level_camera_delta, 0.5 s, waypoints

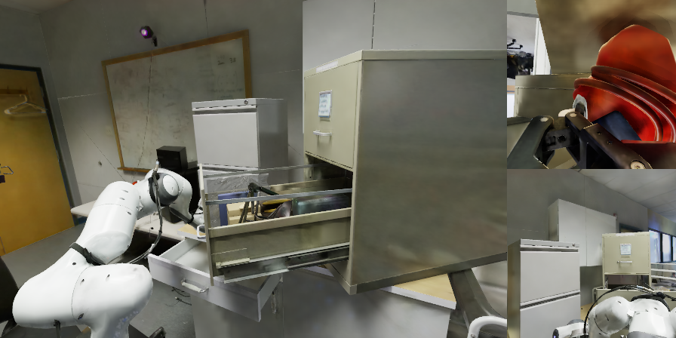R 35 587 1071, 88 38 -28, 30 2 95, 79. Camera 633, -1 24 97, 100 5 0

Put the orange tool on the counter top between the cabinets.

R502498512501495499460
